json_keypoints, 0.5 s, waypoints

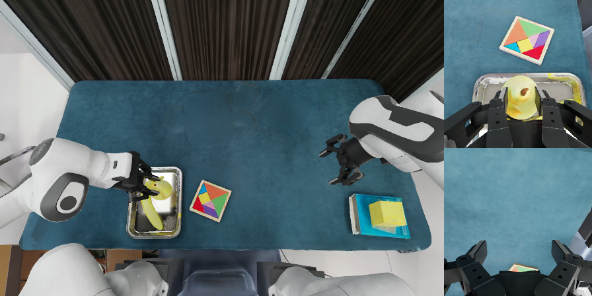R 355 -332 167, -14 38 -91, -98 -15 9, 85. L 295 214 130, 1 -52 -85, -100 -7 3, 34. Camera 104 -12 877, 40 1 -92, 3 -100 0
{"right": {"points": [372.6, -377.9, 276.8, 406.7, -323.9, 162.5, 303.8, -339.9, 172.1]}, "left": {"points": [293.9, 276.8, 232.7, 268.0, 212.6, 131.1, 322.0, 216.1, 129.5]}}

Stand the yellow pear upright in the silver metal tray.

{"right": {"points": [282.0, -551.8, 286.5, 327.5, -532.2, 165.3, 222.9, -534.3, 170.9]}, "left": {"points": [287.9, 273.7, 233.7, 282.2, 209.8, 131.8, 302.2, 211.2, 131.8]}}
